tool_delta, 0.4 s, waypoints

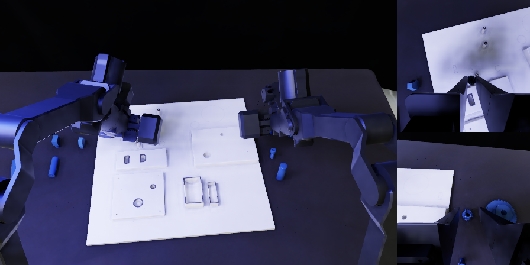R 176 662 602, -10 72 68, 99 0 14, 31. L -165 643 551, 10 87 48, 98 0 -19, 10. Camera 713, 0 76 65, 100 0 0

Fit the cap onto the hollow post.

R500500500500501500499 L499515522497500504495
